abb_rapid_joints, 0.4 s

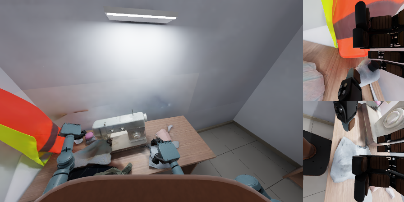R joints 126 -86 -23 84 -57 -85 -54, 333 -20 109, -5 39 -92, -99 11 10, 82, tips -74 -62 116, -96 -156 118, -73 -169 115, -14 -82 62, 5 -92 52. L joints -82 -78 -111 89 -87 11 -63, 468 638 109, -27 56 -78, 67 69 27, 39, tips -69 77 104, -79 133 114, -52 132 110, -12 82 59, 8 92 53. Torso joints 136. Base. Camera 54 0 710, 84 0 -55, 0 -100 -1
T_ROB_R: MoveAbsJ [125.9,-86.1,-22.8,83.6,-56.7,-85.5,-54.0], vmax, fine, tool0;
T_ROB_R: g_MoveTo 81.6;
T_ROB_R: Set_thumb [-73.8,-62.1,115.8];
T_ROB_R: Set_index [-96.1,-155.8,118.2];
T_ROB_R: Set_middle [-72.8,-168.7,114.7];
T_ROB_R: Set_ring [-14.1,-81.6,61.8];
T_ROB_R: Set_little [5.4,-91.8,52.4];
T_ROB_L: MoveAbsJ [-82.3,-77.8,-111.2,89.0,-86.8,11.2,-62.6], vmax, fine, tool0;
T_ROB_L: g_MoveTo 38.5;
T_ROB_L: Set_thumb [-68.6,76.7,104.4];
T_ROB_L: Set_index [-79.4,132.9,114.0];
T_ROB_L: Set_middle [-51.6,132.0,109.8];
T_ROB_L: Set_ring [-12.1,81.5,58.9];
T_ROB_L: Set_little [8.3,91.6,52.8];
Set_torso [135.9];
Set_base [0.0,0.0,0.0];

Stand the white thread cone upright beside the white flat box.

T_ROB_R: g_MoveTo 83.5;
T_ROB_R: Set_thumb [-73.4,-62.5,115.5];
T_ROB_R: Set_middle [-72.7,-168.6,114.7];
T_ROB_R: Set_little [5.4,-92.0,52.8];
T_ROB_L: MoveAbsJ [-82.2,-76.8,-110.1,88.4,-86.1,12.4,-64.3], vmax, fine, tool0;
T_ROB_L: g_MoveTo 37.4;
T_ROB_L: Set_thumb [-68.6,76.9,104.3];
T_ROB_L: Set_index [-79.4,132.9,114.1];
T_ROB_L: Set_middle [-51.5,131.7,109.7];
T_ROB_L: Set_ring [-12.1,81.6,59.0];
T_ROB_L: Set_little [8.3,91.6,52.9];
